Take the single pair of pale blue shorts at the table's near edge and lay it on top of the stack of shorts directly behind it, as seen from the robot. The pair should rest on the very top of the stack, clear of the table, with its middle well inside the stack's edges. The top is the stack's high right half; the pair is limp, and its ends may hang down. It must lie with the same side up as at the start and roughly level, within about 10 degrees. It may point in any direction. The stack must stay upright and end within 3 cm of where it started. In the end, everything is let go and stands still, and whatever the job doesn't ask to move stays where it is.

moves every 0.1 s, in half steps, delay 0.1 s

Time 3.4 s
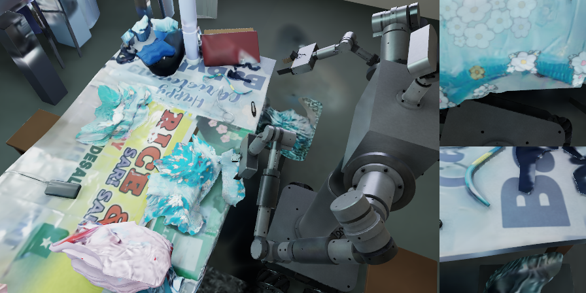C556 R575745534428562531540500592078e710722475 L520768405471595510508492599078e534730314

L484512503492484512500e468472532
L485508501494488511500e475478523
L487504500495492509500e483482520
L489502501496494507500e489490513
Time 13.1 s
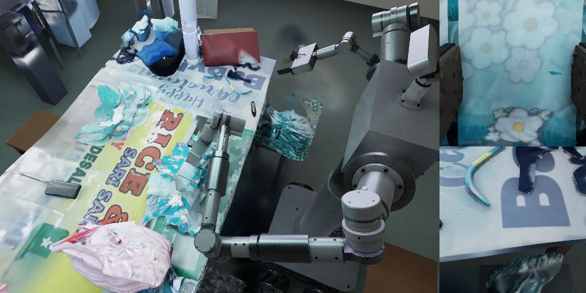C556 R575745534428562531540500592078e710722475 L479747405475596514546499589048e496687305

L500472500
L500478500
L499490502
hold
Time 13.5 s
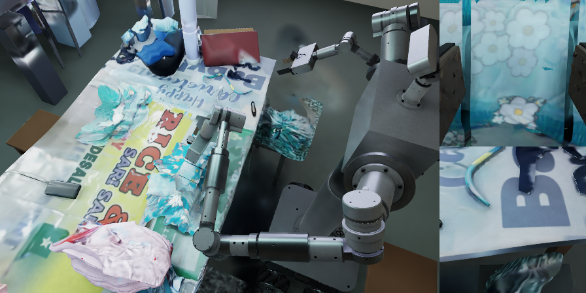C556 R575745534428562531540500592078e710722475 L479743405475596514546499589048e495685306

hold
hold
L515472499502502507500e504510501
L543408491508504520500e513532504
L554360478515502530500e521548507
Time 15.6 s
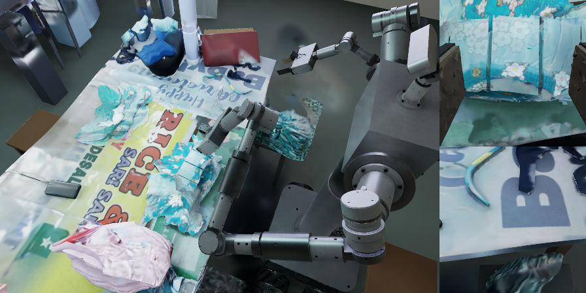C556 R575745534428562531540500592078e710722475 L487718401458588522546499589048e498693307

done
